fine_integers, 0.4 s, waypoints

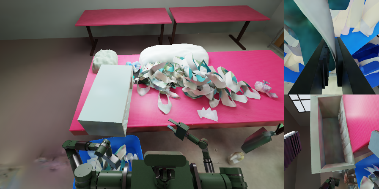R 440 -130 138, 65 76 -6, -8 -1 -100, 86. L 132 314 16, -29 -2 -96, -56 -81 19, 7. Camera -101 76 1132, 65 2 -76, 2 -100 -1
43991,-12996,13771,-15316,6181,-4991,8600,13203,31400,1593,28549,-9279,-4165,741

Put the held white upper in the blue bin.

44003,-13012,13771,-15368,6111,-4935,8600,11751,34532,2121,28721,-10306,-5189,0
